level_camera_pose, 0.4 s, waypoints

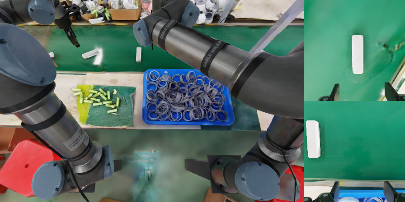R 36 609 538, 0 100 1, 100 0 -1, 70. L -428 626 599, 0 100 -1, 46 -1 -89, 71. Camera 755, -1 93 36, 100 1 0
R509652384500600501600500499070 L393656400500600499546499411071

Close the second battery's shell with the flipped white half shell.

L393655400500600500546500411070
